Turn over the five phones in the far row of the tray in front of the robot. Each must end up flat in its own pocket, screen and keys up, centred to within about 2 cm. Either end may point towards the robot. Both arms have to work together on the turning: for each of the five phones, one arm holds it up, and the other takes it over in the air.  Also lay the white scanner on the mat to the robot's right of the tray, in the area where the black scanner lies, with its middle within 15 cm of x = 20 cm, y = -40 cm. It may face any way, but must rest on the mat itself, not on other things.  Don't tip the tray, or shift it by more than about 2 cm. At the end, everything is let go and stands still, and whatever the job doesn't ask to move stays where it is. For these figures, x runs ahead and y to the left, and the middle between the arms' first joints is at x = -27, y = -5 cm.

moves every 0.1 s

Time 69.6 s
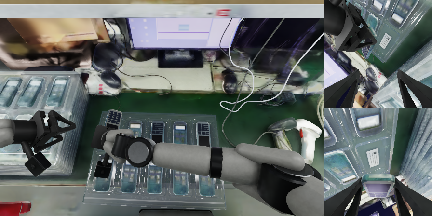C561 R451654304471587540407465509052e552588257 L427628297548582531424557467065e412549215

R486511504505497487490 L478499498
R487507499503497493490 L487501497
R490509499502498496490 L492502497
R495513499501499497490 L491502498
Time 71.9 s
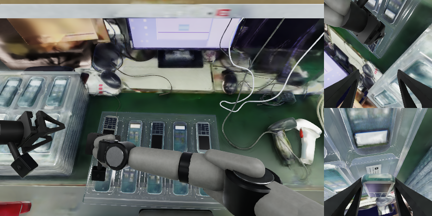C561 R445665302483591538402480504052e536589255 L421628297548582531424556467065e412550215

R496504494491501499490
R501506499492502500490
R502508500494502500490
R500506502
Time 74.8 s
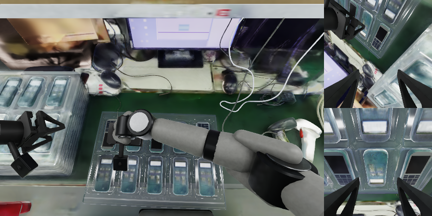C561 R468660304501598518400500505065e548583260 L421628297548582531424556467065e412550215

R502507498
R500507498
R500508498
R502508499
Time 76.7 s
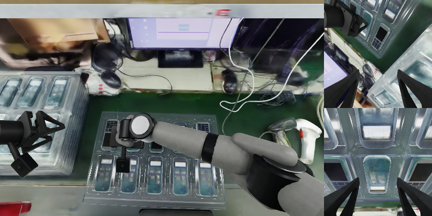C561 R469666303501599517400500504065e547585259 L421628297548582531424556467065e412550215

R501515499
R500515499
R498513499
R498511499
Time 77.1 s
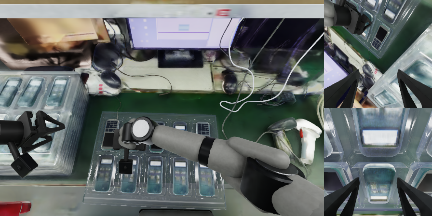C561 R469672303501599517400500504065e545587258 L421628297548582531424556467065e412550215

R498508499
R498505499
R498502500500500500477
R499500500500500500477
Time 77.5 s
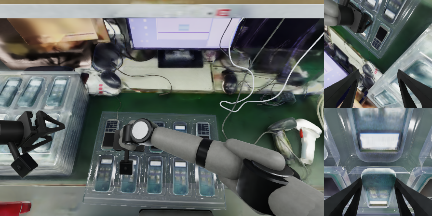C561 R469674303501599517400500504054e543587257 L421628297548582531424556467065e412550215

R499499500500500500488
R499499500500500500491
R500500500500500500491
R499499500500500500491
R499492501
R499484502
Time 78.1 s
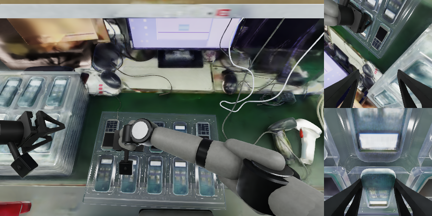C561 R469673303500599517400500503053e545587258 L421628297548582531424556467065e412550215

R502476502498502508490 L503500500
R505470502496504515490 L507501501
R517473506495507518490 L517502502
R523476507495507518490 L526503501
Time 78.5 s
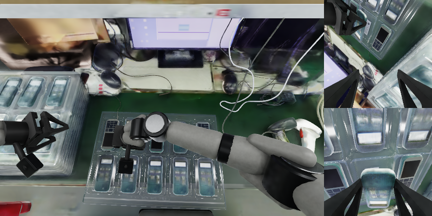C561 R469662301480597511402479506053e558586259 L425630297548582531425556467065e412550215

R527477504495507518490 L533502503500501499506
R525475502495507518490 L534501504500500500506
R518484503497505511490 L524500503
R518488504497505510490 L525501502499501498500
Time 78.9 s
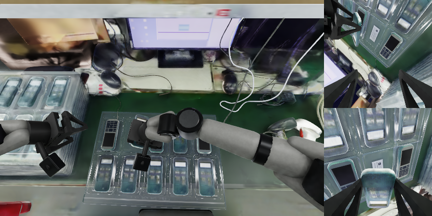C561 R476655301463592508408462512052e573586257 L436631298549582530425557468070e413549214

R517484499496504513490 L530502504499500496500
R517482500496504513490 L534503503499501495500
R523490500496504511490 L538503502498502491500
R521488497496504513490 L537503503497502488500
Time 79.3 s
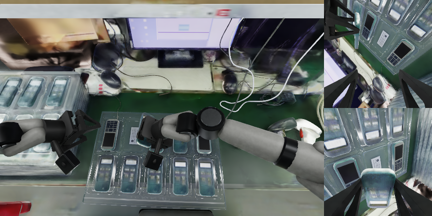C561 R482648300446584506418446518052e585585253 L447631299556578529429563467070e413552216

R521486497496504513490 L539505503497503486500
R522487499496504513490 L539506502496503486500
R522488499496504513490 L539506502496502486500
R522488498495504513490 L541503504497502485500
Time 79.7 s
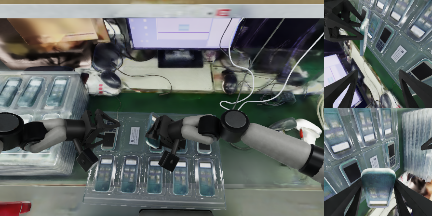C561 R490644298432573505430433524052e594585247 L462634300570568523441573466070e414560221

R522488497495504513490 L541503503497503485500
R521488498496504514490 L539504503497503485500
R520489498496504513490 L539501505497502485500e506531511
R520490498496504514490 L539501505497502485500
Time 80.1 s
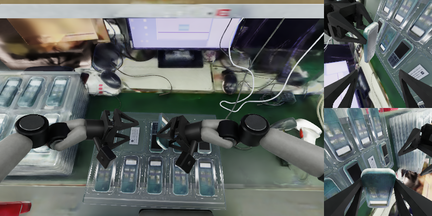C561 R498639296420559504444422530052e601585241 L477635301583553518455582464070e416571226

R520489498496504515490 L540504503496503484500
R518491498496504513490 L535504501496503486500
R517493498495504513490 L534501503497502485500
R514491499496504514490 L531499504497502485500
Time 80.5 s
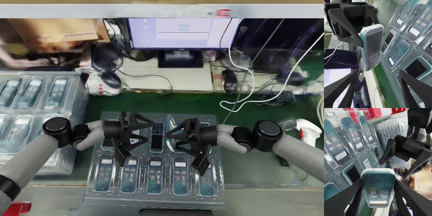C561 R503636294410543504462415535052e605586237 L490637301592538512469587461070e421582230

R514493500496504512490 L529500504497502486500
R510498502497503506490 L518498502498501491500
R508497503498503507490 L514496503499501491500
R506493503498503510490 L513496504498501490500
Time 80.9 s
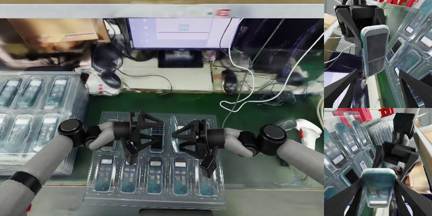C561 R506634293405532506473412539052e607588235 L497638302596527508479589459070e425589233

R506496502497503510490 L515499503498501490500
R506498502497502507490 L515498500498502491500
R505496503498502506490 L510497502499501492500
R503495504499502504490 L506497503500500496500
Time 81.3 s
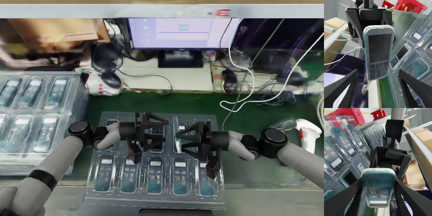C561 R508634292403524506481411542052e607591233 L501638302598517506488589456070e430595236

R502496503499502505490 L506497502500500495500
R502496503498503507490 L505498501499501493500
R502497503497503509490 L507499501498502491500
R501497502497502509490 L508500500498502492500
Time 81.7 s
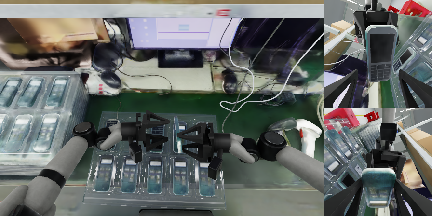C561 R509634292402516508489411544052e606593232 L503638302600508505495589454070e434598237

R501496504498503509490 L508498501499501492500
R500495504499502506490 L505497501499501494500
R500497503500501503490 L503499501500500497500
R501497503 L502498501
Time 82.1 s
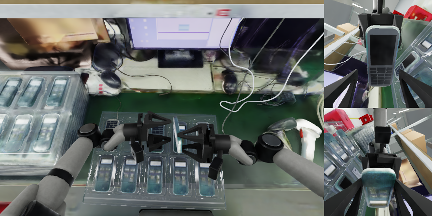C561 R509633292401509509496411546053e605596232 L504638302600502504500588453070e437601239

R501497504 L501498501
R501497504
R501498503
R501499502
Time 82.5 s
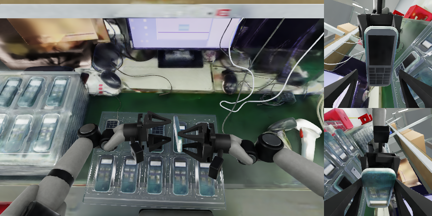C561 R509633293401509509496411545053e605596232 L504638302600501504501588453070e437601239

hold
hold
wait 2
L506502501501500499496
L512504502503499497500
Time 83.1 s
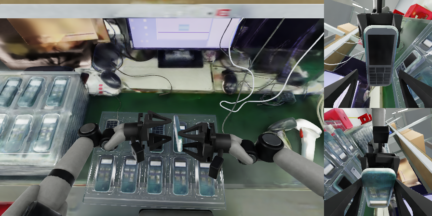C561 R509633293401509510496411545053e605596232 L505638303600501505501589455068e438602239

L517503500502499497500
L518502498
L512501499
L509500499
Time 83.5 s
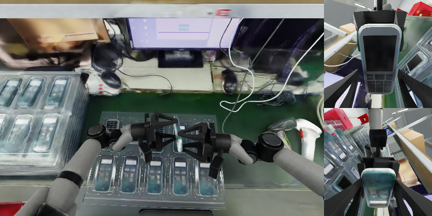C561 R509633293401509510497411545053e605596232 L510638304600498506504590456067e440605238

L505500498499501500475
L504500498499501500475
L502500498500501500487
L502500498500501500490
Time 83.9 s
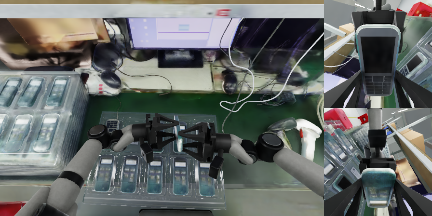C561 R509633293401509510497411545053e605596232 L511639303600499506504590456053e440605238

L502499499500501500490
L502499499500501500490
R500500500500500500515
R500500500500500500515
R500500500500500500512
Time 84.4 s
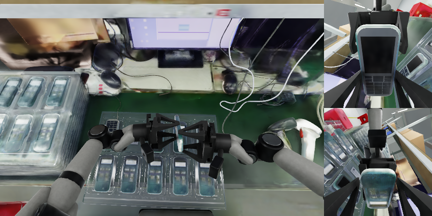C561 R509633293401509510497411545065e605595232 L511639303600499506504590456053e440605238

hold
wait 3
R503501500501498491500 L492501499501502508490
R506502501502496483500 L484502500503504516490
R508501503504494479500 L475499505505504520490
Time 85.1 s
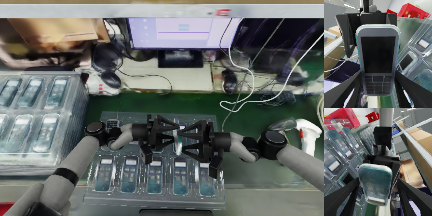C561 R510634293402521506484412544066e607591233 L509640302599512500489590458053e437600239

R510501506505494479500 L473497508506504520490
R507505504504494479500 L477500505505505519490
R506506504503495479500e502482506 L477502505505505519490
R505507505503495479500 L476504507505505520490e494470509
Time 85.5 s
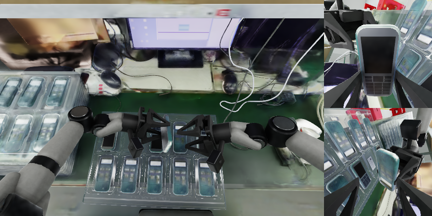C561 R512636295412548500455418537066e608583236 L500640303592538494462587467053e433590242

R505507505503494480500 L474505508505505521490e496470509
R504507507504494480500 L474504511505504521490
R501508506504494480500 L473505511505504521490
R501511505504494479500 L475508509505504521490
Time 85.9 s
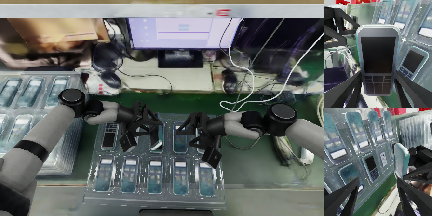C561 R513639296428570496433432529066e606578240 L491642306577563491437574477053e432580245

R502511507504495479500 L476508508505504520490
R502512508504495478500 L477509509505505520490
R502513507504494478500 L477509509504505520490
R501514507504493479500 L479510509504505520490
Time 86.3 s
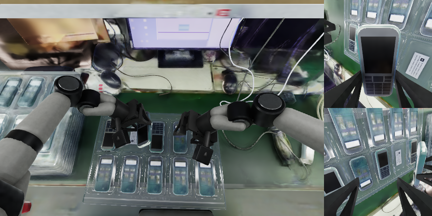C561 R513643298448585495416450522066e601575245 L482646309558581491419557485053e433575247

R501514507504494479500 L483510508505505520490
R501516506504494479500 L484512509505505520490
R500515505505494479500 L484513508505506520490
R500516506505494479500 L489512509505506519490
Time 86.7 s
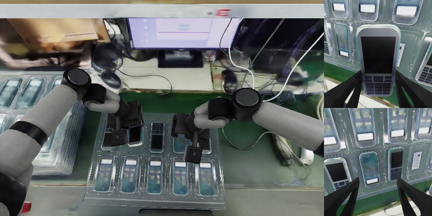C561 R513650300478597496403478511066e592574252 L474652312529595493404529496052e435571249

R501516505504494479500 L490513507505505519490
R501518505503495483500 L492515506505506519490
R500518504503496487500 L494515506505506519490e511496507
R502518503502498493500 L497515505503504513490e509500506
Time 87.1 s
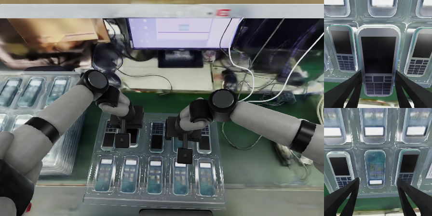C561 R513657302497600499400497505066e584575256 L470658313503600497400503505052e438571251

R502516501501500497500 L500511505502502506490
R503515500 L498510504
R503512499 L497509502
R500509499 L498509501
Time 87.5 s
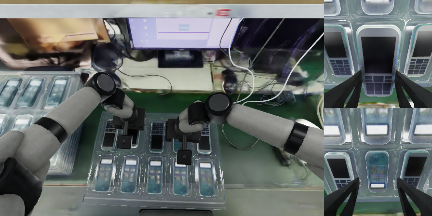C561 R514661303499600500400500505066e582577256 L469662314498600499400498507052e440572252

R501508499 L501507503
R502509499 L502506503
R502509499 L500506502
R501509499 L500506502
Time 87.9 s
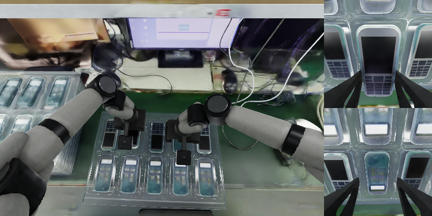C561 R514663303499600500400499505066e582578256 L470663314498600499400498507052e441573252

R501509498 L500506502
R501508498 L501506502
R502506498 L501503502
R502504499 L501501502
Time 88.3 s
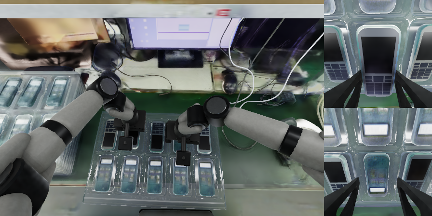C561 R514664303499600500400499505066e581579256 L470665314498600499400498507052e441575253

R501503499 L501500503
R502503499 L501500502
R502503499 L501500502
R501502499
hold
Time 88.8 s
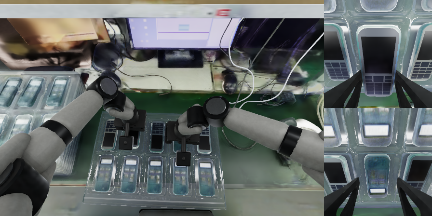C561 R514665303500600500400500505066e581579256 L470665315499600499400499506052e441575253

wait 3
R501506501 L499505501
R502511502500499499500 L499510502
R501515500 L499515500
R498515499 L502517499
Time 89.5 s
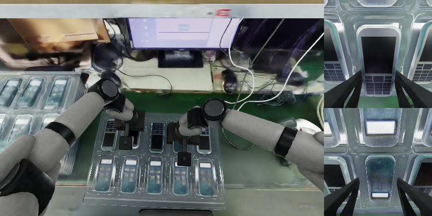C561 R515670304501600500400501505066e580581256 L469669316499600500400499505052e442577253

R497514498 L502515499
R498512498 L502513499
R498508499 L501509499
R498505500 L501507499
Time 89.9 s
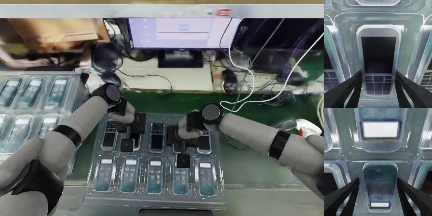C561 R515674303501600500400501505066e578584256 L469673315499600499400499506052e444580253

R498502500499499501477 L501503500500500501514
R498500500500499501477 L500501500500500501512
R498499500500500501487 L501500500500500500510
R499499501500500501491
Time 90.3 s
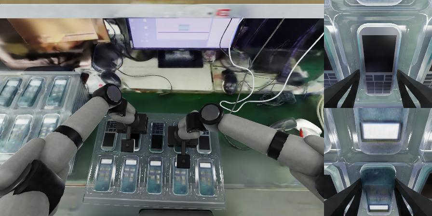C561 R515675303501600499400501504053e578584256 L470674315499600499400499506064e444580253

R500499501500500501491
R499498501500500501491
R499491501 L500493500
R499484502 L500486500
R499475502498502507490 L501477499499498493500
R501468503497504514490 L501471499497497487500
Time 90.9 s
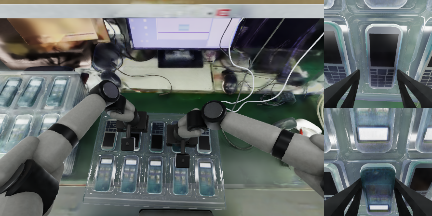C561 R512671302496600498400496504053e579583256 L471670315503600498400503504064e443579253

R505468503496505516490 L501472498496495483500
R506472500495504516490 L505472499496494482500
R502474498495504517490 L508475495495494482508
R501473498495504518490 L509477494496494482508
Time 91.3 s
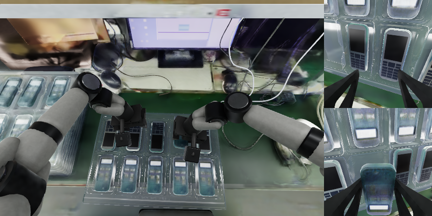C561 R513658303469595493405470511053e589579252 L475658314531595493405531495069e439576252

R501475496495504518490 L511478494496494482500
R501478495495504518490 L511479493496495482500
R501480493494504518490 L516481492495495482500
R500480493494504518490 L516484491495495482500e496498496
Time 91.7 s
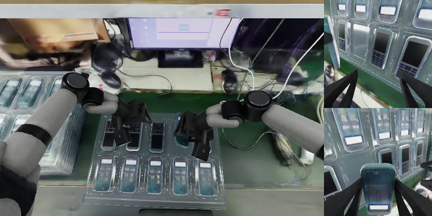C561 R513649301446583490417448519053e596579248 L481649312554583491416553486071e437575250

R500481494495504518490 L517486490495495482500
R499482493495503518490 L515488489495494482500
R499484493494503518490 L517487491495494482500
R499484493494504518490 L518491488494495482500
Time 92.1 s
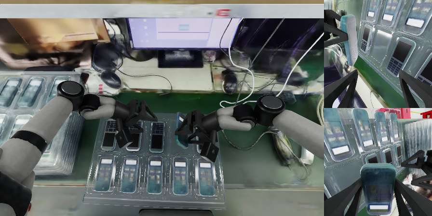C561 R512643299426566488433430526053e599582245 L488644309574567492434571476071e435576248

R499486494494504518490 L520492488495496482500
R500488494494504518490 L519492489495495482500
R498488495495504518490 L518493490495495481500
R498489495495504518490 L517493492495495482500
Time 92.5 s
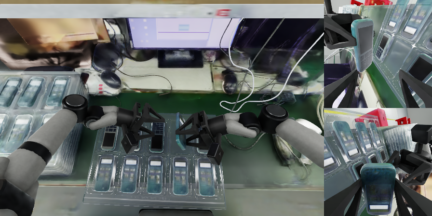C561 R511637296411545489454417533053e601587242 L496641305589546494455583467071e434581246

R500494497496502511490 L511497494497497489500
R500496497496502510490 L510495495497497489500
R498492499496503513490 L511493497497497486500
R497493499497503512490 L510495497497497487500
